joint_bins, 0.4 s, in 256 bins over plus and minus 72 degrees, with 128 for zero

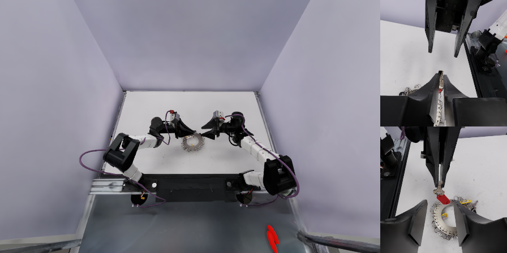R joints 17 73 40 17 -68 -12, 252 -67 225, 8 99 -10, 100 -9 -4, 45. L joints -27 94 37 66 63 -21, 256 -2 210, 0 -100 6, -98 1 21, 9. Camera -165 8 956, 52 0 -85, -1 -100 0

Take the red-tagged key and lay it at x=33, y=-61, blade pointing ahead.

128 128 128 129 128 129 123 128 128 128 127 128 128 0
